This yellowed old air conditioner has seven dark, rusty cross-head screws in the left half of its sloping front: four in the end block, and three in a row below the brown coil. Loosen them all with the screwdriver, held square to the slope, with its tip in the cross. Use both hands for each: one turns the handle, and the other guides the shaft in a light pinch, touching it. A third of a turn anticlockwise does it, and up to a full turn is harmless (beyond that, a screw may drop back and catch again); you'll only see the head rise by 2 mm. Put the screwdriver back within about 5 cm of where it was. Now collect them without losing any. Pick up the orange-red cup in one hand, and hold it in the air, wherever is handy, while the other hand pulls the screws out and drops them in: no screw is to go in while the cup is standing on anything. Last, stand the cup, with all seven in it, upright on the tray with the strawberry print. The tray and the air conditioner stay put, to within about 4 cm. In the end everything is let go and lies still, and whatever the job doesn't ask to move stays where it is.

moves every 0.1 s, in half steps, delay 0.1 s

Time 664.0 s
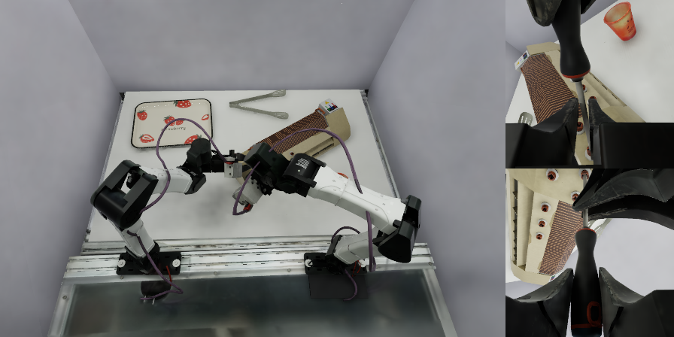C560 R515677360476579557423449538026 L512693368600504504501555417008

R485500495527436475490 L501516489492504503500
R498508495516458485490 L501514489492504503500
R504510495504478491490 L499512493492502503500
R509514495497488492490 L499510493494502504500
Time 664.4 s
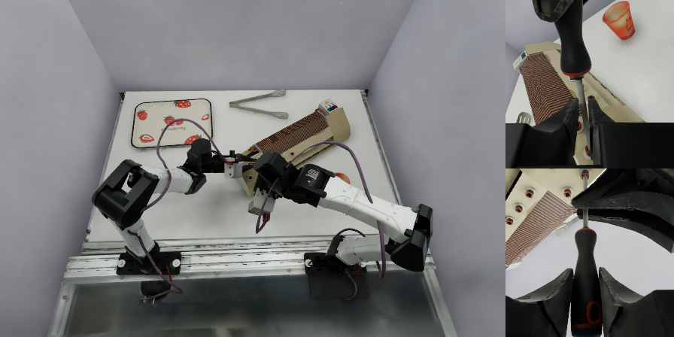C560 R515677359471575560410458509026 L512694368600504503500555416007

R513510491493494492490 L498508495494502504527
R517510486490496493490 L498508495494502504527
R521502483490496493490 L501502498497500501520
R523494480491498496490 L506474507507498494500
